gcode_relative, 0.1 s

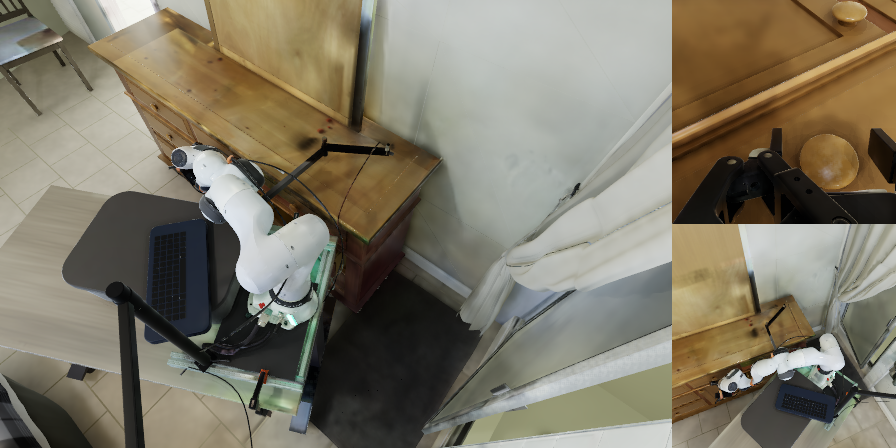R 646 586 -194, 69 11 -71, 42 74 53, 66. Camera -402 -213 1071, 53 11 -84, 20 -98 0

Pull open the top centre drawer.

G91 G1 X3.1 Y-2.2 Z0.5 A0.1 B-0.4 C0.2 S66.4
